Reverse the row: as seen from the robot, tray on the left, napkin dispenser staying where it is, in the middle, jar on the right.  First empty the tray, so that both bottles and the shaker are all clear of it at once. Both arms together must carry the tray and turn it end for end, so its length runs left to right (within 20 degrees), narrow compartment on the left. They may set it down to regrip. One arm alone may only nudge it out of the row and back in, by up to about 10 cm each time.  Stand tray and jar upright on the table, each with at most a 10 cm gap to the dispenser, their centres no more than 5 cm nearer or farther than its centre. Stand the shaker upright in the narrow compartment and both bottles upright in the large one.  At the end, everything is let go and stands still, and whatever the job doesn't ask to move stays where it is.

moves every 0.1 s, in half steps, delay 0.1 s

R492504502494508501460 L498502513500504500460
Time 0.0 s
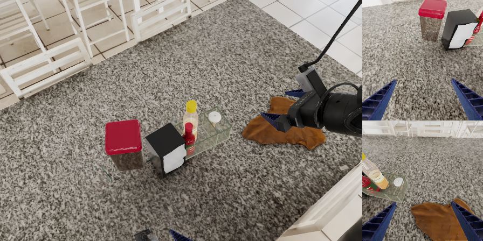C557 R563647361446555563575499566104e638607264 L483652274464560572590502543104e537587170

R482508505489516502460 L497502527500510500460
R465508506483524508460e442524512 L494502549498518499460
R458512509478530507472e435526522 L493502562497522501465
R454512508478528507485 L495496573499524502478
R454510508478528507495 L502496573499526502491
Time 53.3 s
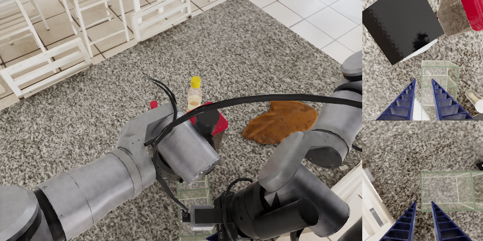C557 R515666282453588497495500600030e589594329 L499663315498597525600500508031e461568256

R492500495501500496500 L497514493498504499500
R492498495 L494512494
R495498497 L496508495
R498498496 L497504498
hold
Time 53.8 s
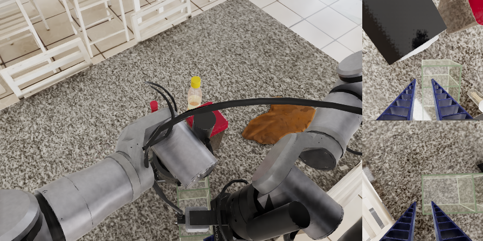C557 R513666281454589498495500600030e587594328 L499666315499597525600500506031e461569255

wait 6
R500524500 L498524499
R501548498 L497548498
R507538497 L502538494
R504530498 L502528497
R499532497 L503532502
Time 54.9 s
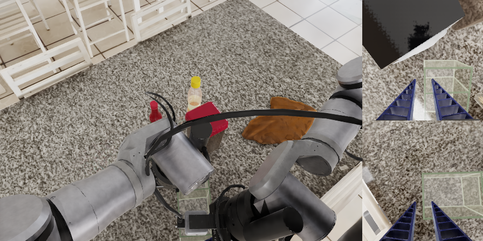C557 R513672281454589498495500600030e588596326 L498672314498597525600500507031e463572255

R504526498 L504526498
R504512498501498498470 L501510498497500501469
R501504498500498500470 L503502502500502500469
R501502498500500500484 L503498502500502500484
hold
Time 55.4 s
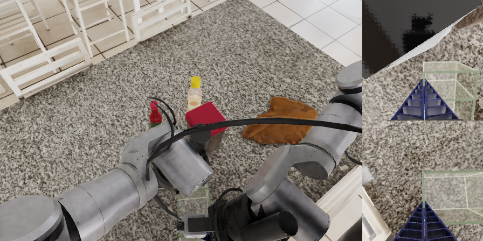C557 R513676281454589498494499600004e588597325 L498676314498597524600500506003e464574255

R503488499 L502486501
R503478499 L502474501
R499466502 L498464503
R501462503 L499460504
R501476503 L499474504e494496494
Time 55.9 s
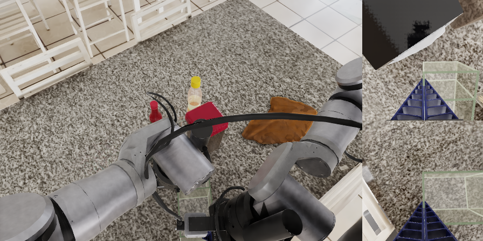C557 R513671280455589498494500600004e587596326 L499672313499597523600500506003e463572255

R499492502 L498490503e497504493
hold
L498498503
L498498503
L498498503
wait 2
R503498499500490500498 L492496495500490500498
R508496498500480500498 L484494487500480500498
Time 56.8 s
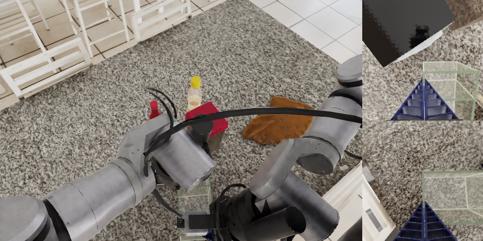C557 R513669281455589497493499600004e587595327 L498670314498597524600500507003e462572254

R510492495500470500498 L476492477500470500498
R512492493500464500498 L472492470500464500498
R507492497500462500498 L467492466500462500498
R503494499498460499498 L467494466500462500498
R498496503500462500498 L463496469502462501498
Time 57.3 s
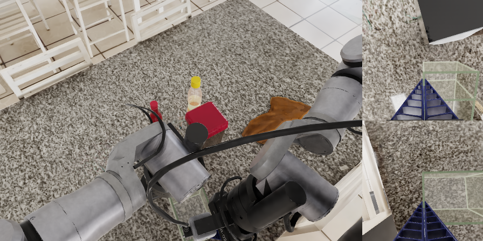C557 R515667280457589486467499595004e588589333 L492668308492597522594500533003e459571249

R496500507500462500498e495472518 L464498472502462501498
R492502512500462500498 L464502472500462500498
R491504518499462502498 L464502474500462500498e496514469
R489508524499462502498 L467506478500462500498e500518471
R489512528500462500498 L470510483500462500498
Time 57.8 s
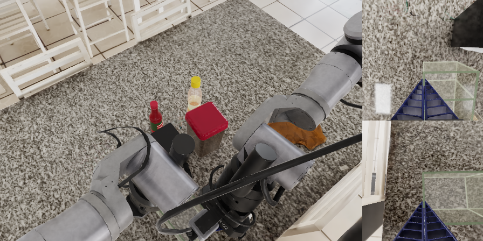C557 R514668283466589470433500574004e585580339 L482668299484597517574500567003e457573241

R489516538500462500498 L472514491502462501498
R489518543500464500498 L477516495502462501498
R493522541501470498498 L484520499500468500498
R493526536501476498498 L489524502500474500498
R496528521500488500498 L495526504500486500498
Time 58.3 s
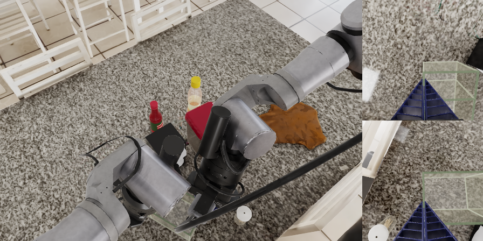C557 R512672292478589460412499548004e581576339 L476672297479597512548500588003e458577239

R499528504 L500526500
R501520498 L501518498
R501510498 L502510497
R503504499501500498522 L503502499500500500522
R503502499501500498522 L503500499500500500522
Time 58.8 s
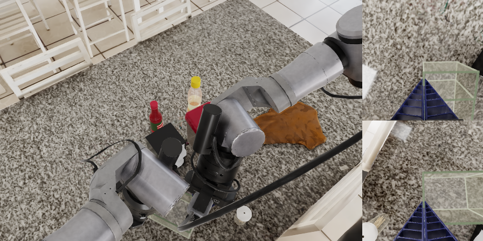C557 R511676294479589459411499545006e580578337 L475676298478597511545500590006e460579240

R501486498500500500515 L504486498498500499515
R501472498 L506474499
R501450503 L505450503e489486491
R498432503 L507434500e487480487
R496454502 L507458500
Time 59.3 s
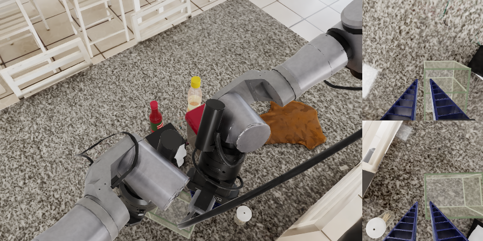C557 R512669293479589459411500545024e581575339 L475669297478597510544501590024e459577239

R497486501e503500502 L506488502
L506500499
L507502497
L506502499
L506502499
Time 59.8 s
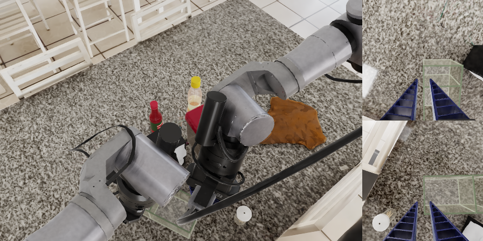C557 R512665293479589459411500545024e582573341 L475665298478597511544500590024e458575238

L504500498
L504500498
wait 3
R501498503500508500507
R500496507499516502507
R502496511499526504500
R506496513498532506500
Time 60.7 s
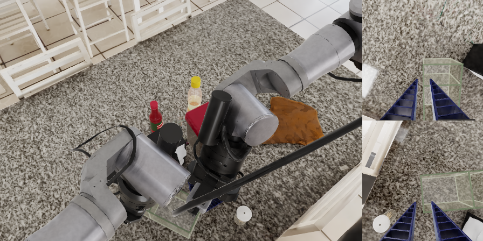C557 R511664295474589462416499553030e584572342 L476665298478597511544500590024e458575238

R510496511497532505500 L499500497499500497506
R508496513497534505500 L500500493498500496506
R508494513497534505500 L499498490498500496500
R510494511497534505500 L499496487497500493500
R505494510498536506500e543532497 L501496484495500490500
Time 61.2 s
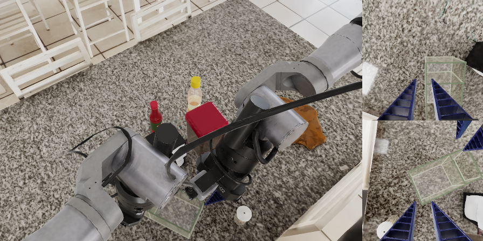C557 R512663299461587470435496576030e592573345 L476665296480598509545501590029e457575237

R508496510497536505500e542536491 L501496484494500487500
R506496509497534505500 L499496483494500487500
R504496512497534505500 L499498483494498487500
R503496509497534505500 L502498487494498487500
R504498512497536505500 L500498488494500487500
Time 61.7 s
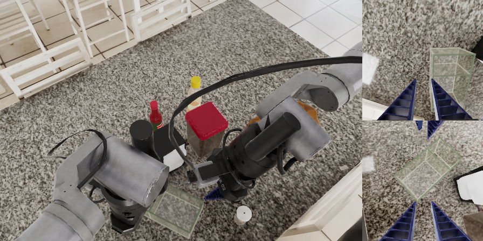C557 R513662304447584486467495594030e602582343 L477664291493600503545500589029e455572234

R500498507497536505500 L503498492494500487500
R497498505497536505500 L504500493493498488500
R494500501498534506500 L508500498494498487500
R494502501498534506500e507548459 L512500500494500487500
R489504498497534505500e502550453 L513502506496500488500
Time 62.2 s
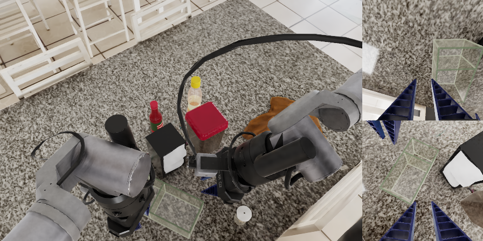C557 R513662308442581505501495600030e606592336 L479664288505600497545501589029e455572234

R488504497495536504500 L516502508494498487500
R482506495497536505500 L518502512494498487500
R478510493497534505500 L516502515494500487500
R486508493498520503500 L510502511495500492500
R489506495499512502500 L505500510498498496500
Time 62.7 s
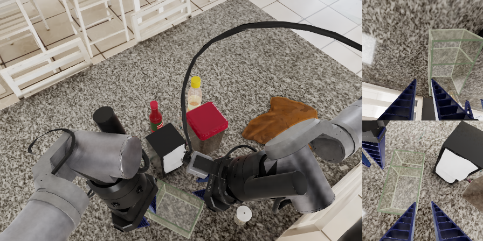C557 R509663308442579520530498595030e604602325 L483665289516598491545500589029e457574237

R489506495500512500500 L509500508
R487506491499510502500 L508500510501500496500
R487506494499510502500 L508500510499500494500
R490506493500508500500 L506500509
R488504492499508502500 L506500509499500497500
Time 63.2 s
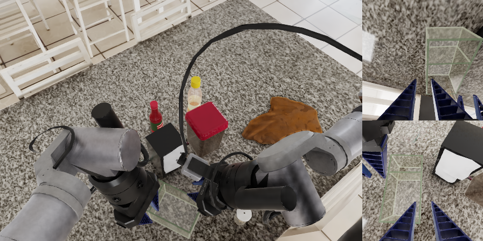C557 R506665307443578526541499591030e600605320 L485665291519598490545501589029e458575240

R490506493499508502500 L507500507499500494500
R494504494 L506500506
R498502496 L501500506
L501498506
L501498503
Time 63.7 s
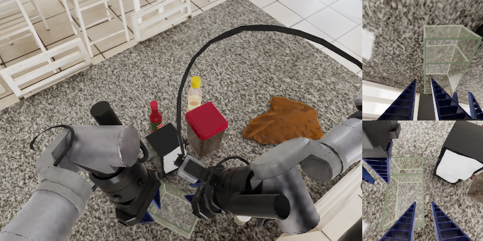C557 R504665306444578529545499589030e598606317 L486666292522597489545500590029e459576241

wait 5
R500524500 L502524501
R500548500 L501548503
R504538501 L502538497
R503530499 L501530496
R498532499 L500532500
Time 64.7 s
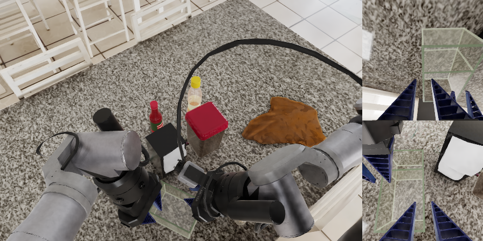C557 R505671306444578528545499590030e599607316 L486671292522597489545500590029e460579242

R502526501 L502526497
R502510501500502500470 L499512497499500502471
R500502500500502500470 L500504500499500502471
R500500500500500500484e493494507 L501502498500500500484
Re492492512 L502500501
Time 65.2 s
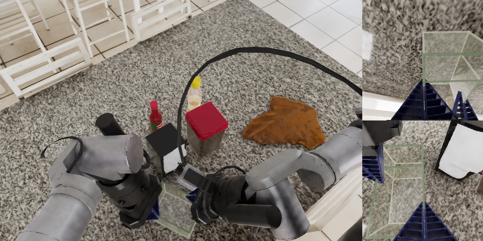C557 R504676306444577529545500589004e599607315 L486676292521597489545500589003e462581243

R500488500 L502488501
R500476500 L502478501
R497464501 L501466503
R496458502 L499460504
R496472502 L499474504
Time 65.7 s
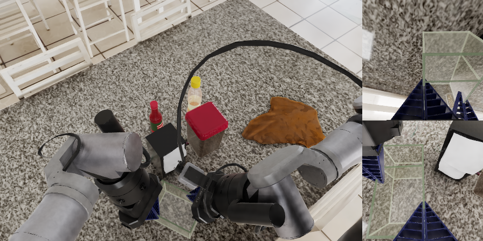C557 R505671305444578529545499589004e598606317 L487671292522597489545500590003e460579242

R496490502 L499490504
R497496501 L501496503
R499496502 L501496503
R499496502 L501496503
R497496501 L499498504
hold
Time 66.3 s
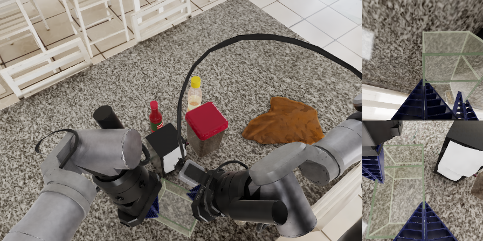C557 R505669306444578529545499589004e598605318 L487669292522597489545500589003e460577242

hold
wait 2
R494494501500492500498 L501494496500492500498
R489486502500482500498 L498488492500482500498
R476482501500470500498 L494482484500472500498
R467482500500464500498 L490482479500464500498
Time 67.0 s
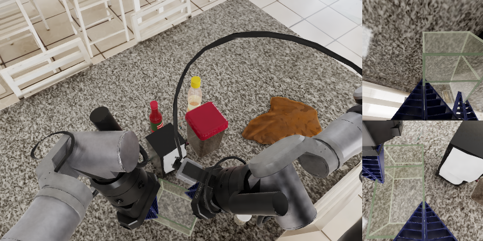C557 R503667306442578523537499593004e597603321 L486668291522597490536501593003e458576239

R457486496500462500498 L483488475502462501497
R454492494500462500498 L481494474503462499497
R449498491500462500498 L477500473503464499497
R446502488501462503498 L475504472502464501498
R445508486501462503498 L475510472500462500498
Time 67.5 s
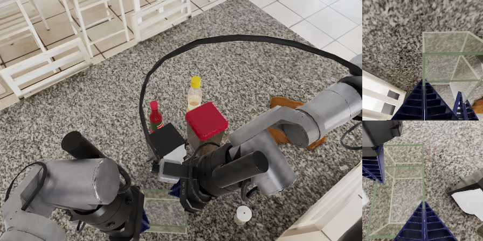C557 R492666304437578502502500600004e591594330 L481666284524597499502500600003e455572225

R447514487500462500498 L480514472500462500498
R450518489500462500498 L481520478500462500498
R453522491502464501498 L486522481502462501498
R464526493502470501498 L492526487502468501498e509514468
R473528497500476500498 L497528493500476500498e511520479
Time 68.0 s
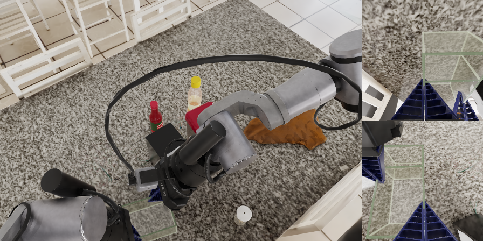C557 R480670301440578480468500595003e578586330 L477670278523597507467500595003e455571215

R487528501500490500498 L501528498500488500498
R494526501 L500526500
R501518498 L504518498
R501510498 L504508498
R500504500500500500522 L503504499
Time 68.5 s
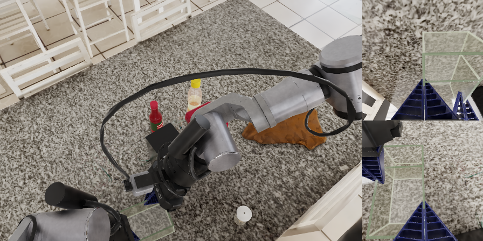C557 R477675301442577476461499592004e573586327 L476676278522597509460500592003e457574213

R501502498500500500522 L506504499
R503488499499500497515 L504502498
R504474501 L502502497
R498466506 L502502497
R499472504 L502502497
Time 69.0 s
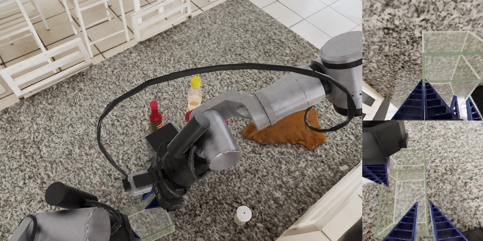C557 R477672300442578475461500592024e573584328 L476676278522597510460500592003e457575214

R499478504
R501482506
R501486506
R501488506
R502490508
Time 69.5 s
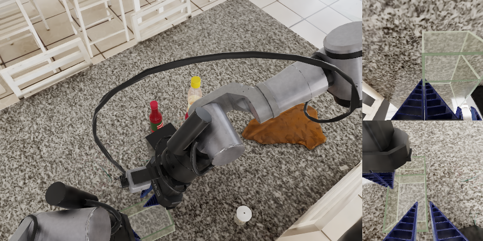C557 R477667299442578475460500592024e574582330 L477676278522597510460500592003e457575214

R502488508
R501488506
R499492504
R501498506
R502502508
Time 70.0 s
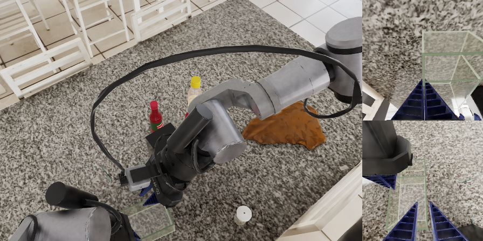C557 R477664299442578475460500592024e574581331 L477676278522597510460500592003e457575214

R502502508
R503502507
R501502506
R501500506
R501500503
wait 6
R500486512501506503513 L487500516
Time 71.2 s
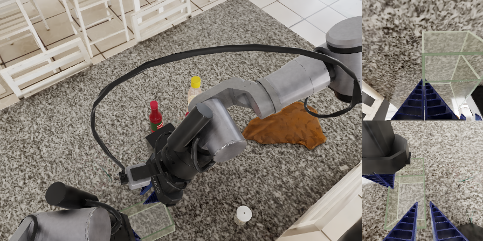C557 R477664300442578475461500592024e575580332 L477676278522597510460500592003e457575214

R500474526499514504513 L475496534
R504462538499520504507 L465496546
R507456548501522506500 L462496547
R505464537501516506500 L470498538
R508470539499516504500 L472498536
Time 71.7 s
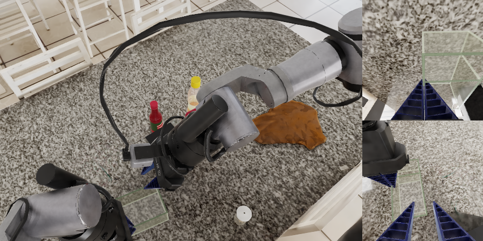C557 R478657310436576486475498597036e580579337 L472676286522597509461500592003e457577221

R512468551498522506500 L469498540
R511470553499520504500 L470498538
R513476546499518504500 L474498529
R513476556498522506500 L479500525
R516482556499520504500 L481500521
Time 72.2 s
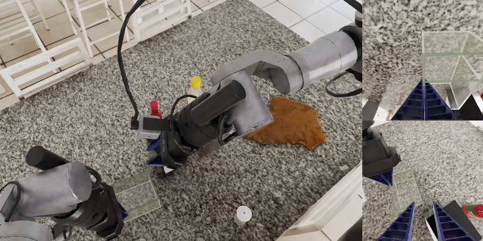C557 R481650323432573498494497600036e588578341 L466676295522597509461500592003e458579229

R514484555499520504500 L487500513
R516486560498522506500 L492502505
R516490556499520504500e531516501 L494502501
R515494558501520506500e527520496 L496500499500498500522
R513496561500524507500 L496500499500498500522
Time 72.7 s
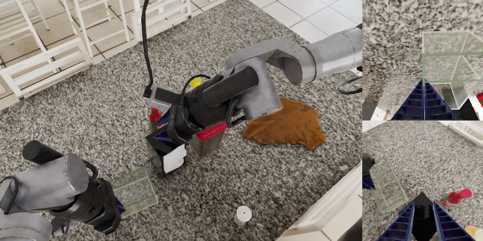C557 R485646339429570511513497599036e595580342 L465676297522597510460500592006e459580231

R513500554499520504500 L496498499500500500515
R507504548499518504500 L496486502
R505508551499520504500 L499476502
R505510544498520503500 L498474503
R500504522499512502500 L499484502
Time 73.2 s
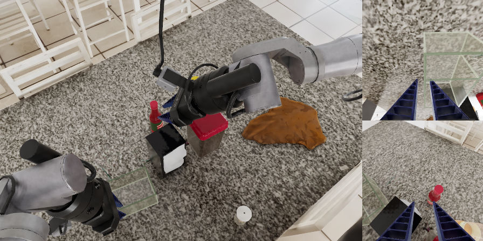C557 R487647354430567525532498595036e599583341 L465674296522597509460501592023e458579231

R497506515501508503500 L499480502
R495508516499510504500 L499474502
R496510514499510502500 L498472503
R496508509499508502500 L499478504
R497506508 L501482503e500500493
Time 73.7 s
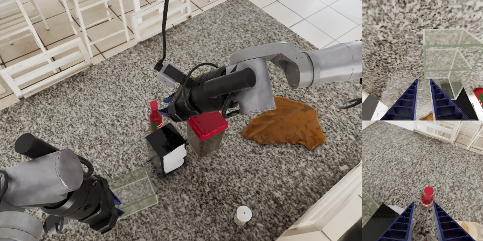C557 R487649359431565532541499591036e598586339 L465669296522597509460501592023e457576229

R497506508499504502500 L499482502
R496504507499506502500 L502486501
R495504504 L502486501
R497504505499504502500 L499484502
R496502502 L499488502
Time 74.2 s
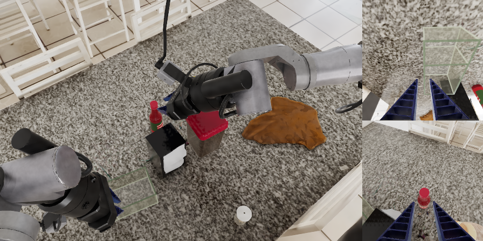C557 R487650362432565535545499589036e597587338 L465666296522597509460501592023e456576229

R495502497 L499492502
R496500495 L499496502
R498500496
R498500496
R498500496
R498498496
R498500496
hold
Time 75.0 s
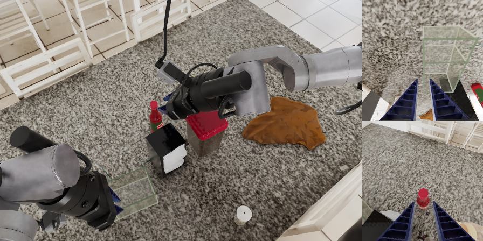C557 R487650362432564535545500589036e597588338 L465665297522597509460500592023e456575228

hold
hold
hold
R483514511 L524498499500506500539
R467530521 L552496498500512500539
R471528519 L572498497500518500525
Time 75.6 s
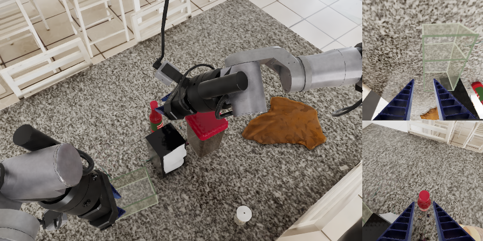C557 R484652363431564535545500589036e595588337 L467664297522597509462500593046e456575228

R486520515 L575500492500518500506
R486514510 L578500494500518500500
R492508505 L551500495498512499500
R497502501501500498473 L552500498499512497500
R499502502501500498473 L563500498500514500500
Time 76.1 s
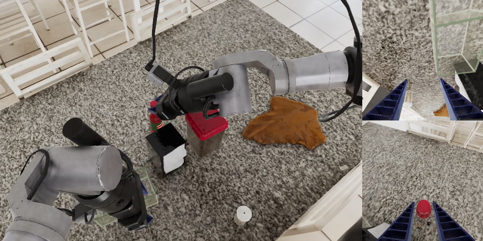C557 R480656365432564535546500589031e589588335 L482664296523597506474500597062e457577229

R497502501500500500485 L582498496501516498500
R500500500500500500489 L550498497501510498500
R500500500500500500489 L548500496498512499500
R500500500500500500489 L563502496500514500500
R500498500 L583500497501516498500e520532520
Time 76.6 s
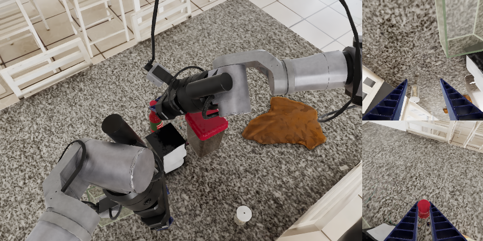C557 R480656365432564535546500589022e589588335 L497663295523597504485500599062e458579232

L551500495498510499500e514524512
R500490500 L552500498499510497500
R500484500 L560500499500514500500
R501478503 L580500495501518498500
R499482504 L550502497500510500500
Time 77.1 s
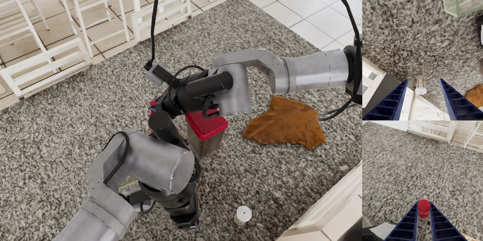C557 R480655365432565535546500589021e589587335 L512663295524597501496500600062e463585237

R498476503 L548504496500512500500
R498466503 L562504497500516500500
R498460503 L573504498499516497500
R498470503 L548502500500510500500
R498486503 L537506498500510500500
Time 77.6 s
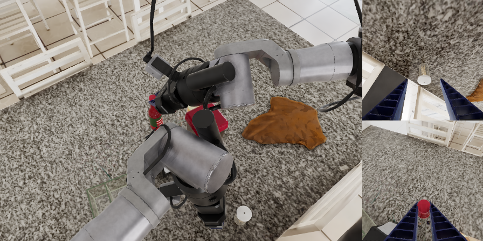C557 R480649365432565535546500589021e590585337 L526664295524597498507500600062e468589244

R498494503 L537508498500512500500e525520516
R501496503 L536508500500512500500e525520516
R501496503 L529506500498508499500
R499496504 L522504500500506500500
R499496504 L519504500500506500500
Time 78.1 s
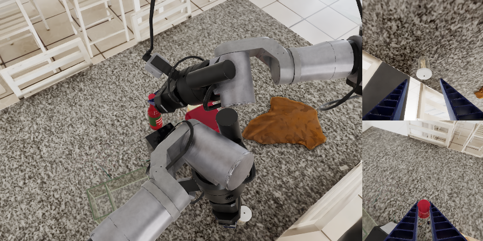C557 R480648365432564535545500589021e590585338 L533665295524597496515500599062e472592248

R501496503 L517504499
L516504498500504500500
L514504497
L514502500500504500500
L513502499
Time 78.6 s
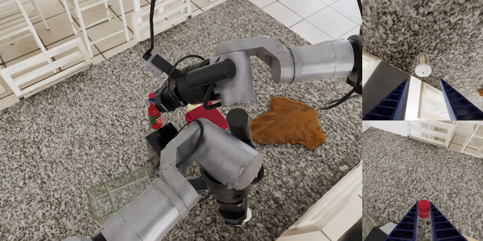C557 R480647365432564535546500589021e590585338 L537666295524597496518500598062e474593250

L508502498
L504502498
L503502499
L503502499
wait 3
R498500503 L507526497
R496500507 L515550495
R492500509 L514550490
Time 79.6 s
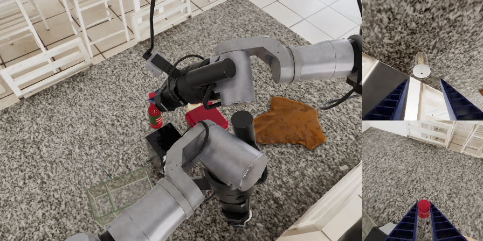C557 R480647366432564535546500589021e590584338 L539669295523597496520499598062e476594251

R490500508 L509540494
R487500508 L504522498498502499461
R487500513 L504508498498502499461
R486500515 L502500501500500500475
R485500516 L502498501500500500487
